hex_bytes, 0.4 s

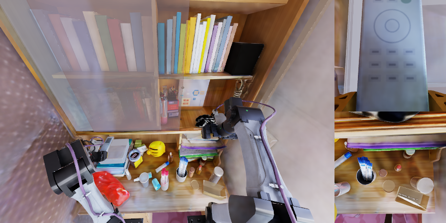R 253 412 385, -3 88 47, 100 2 3, 93. L -445 685 442, -1 79 62, 100 -1 3, 51. Camera 896, 1 57 82, 100 -2 0

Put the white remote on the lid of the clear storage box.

8008008008008008000007A881684C7D27C37D6E7C
